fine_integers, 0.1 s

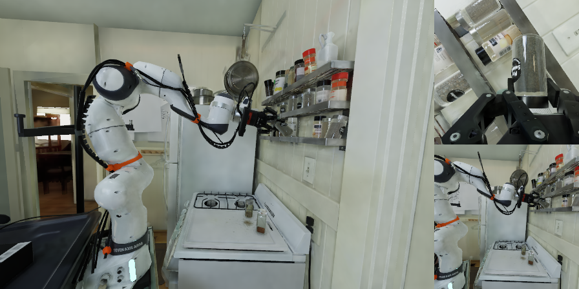R 610 -112 557, 73 -64 -23, 19 52 -84, 43. Camera 50 -588 506, 44 89 -8, 90 -44 5
61004,-11229,55653,-3118,19601,-12048,4334

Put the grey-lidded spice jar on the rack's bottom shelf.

60906,-11178,56903,-3461,19465,-12698,387
